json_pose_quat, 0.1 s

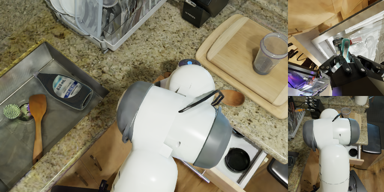R 457 -177 69, -20 -7 -98, 47 -88 -3, 26. Camera 1 -60 1199, 45 4 -89, 9 -100 0
{"arm": {"position": [0.457, -0.177, 0.069], "rotation": [0.011, 0.964, 0.243, -0.108], "gripper": 0.026}}

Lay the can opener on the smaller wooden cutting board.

{"arm": {"position": [0.456, -0.176, 0.071], "rotation": [0.042, 0.964, 0.244, -0.098], "gripper": 0.000}}
